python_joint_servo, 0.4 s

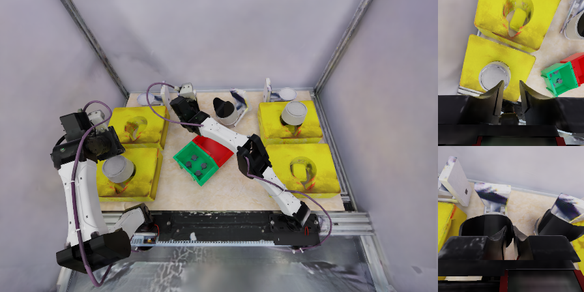R joints 50 146 137 -20 46 12, 506 116 153, 93 1 -36, 6 -99 15, 14. L joints 21 60 71 -62 4 -1, 229 381 239, 60 17 -78, 34 -94 6, 34. Camera -111 -23 857, 49 3 -87, 0 -100 -3
right.servo_j([0.875, 2.547, 2.383, -0.354, 0.800, 0.217])
right.gripper.move(0.014)
left.servo_j([0.368, 1.040, 1.231, -1.087, 0.062, -0.017])
left.gripper.move(0.034)

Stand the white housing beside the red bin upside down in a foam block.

right.servo_j([0.861, 2.469, 2.411, -0.420, 0.782, 0.299])
right.gripper.move(0.000)
left.servo_j([0.430, 1.532, 1.732, -1.374, 0.606, -0.112])
left.gripper.move(0.035)
